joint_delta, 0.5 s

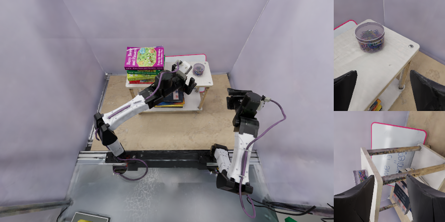R joints -15 44 65 -42 -1 75, 263 -338 356, 90 -24 -37, -41 -16 -90, 48. L joints -55 96 99 -7 -6 0, 325 -118 406, 66 -75 -8, -75 -66 0, 82. Camera -176 -3 952, 49 1 -87, 0 -100 -1

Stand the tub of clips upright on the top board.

R500500500500500500499 L485482473493487495501
